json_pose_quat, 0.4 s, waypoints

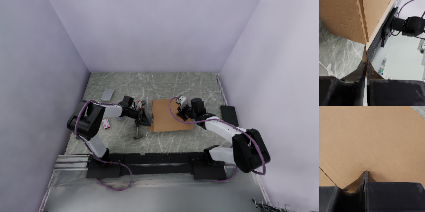R 282 -142 79, 53 61 -59, 77 -64 2, 0. L 211 49 74, -14 -90 -41, -5 -41 91, 5. Camera -124 5 855, 52 -3 -86, -2 -100 2
{"right": {"position": [0.282, -0.142, 0.079], "rotation": [0.185, -0.805, -0.381, -0.415], "gripper": 0.000}, "left": {"position": [0.211, 0.049, 0.074], "rotation": [0.540, 0.838, -0.059, -0.043], "gripper": 0.005}}

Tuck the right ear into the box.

{"right": {"position": [0.278, -0.144, 0.074], "rotation": [0.181, -0.816, -0.377, -0.400]}, "left": {"position": [0.206, 0.080, 0.089], "rotation": [0.544, 0.836, -0.026, -0.070]}}
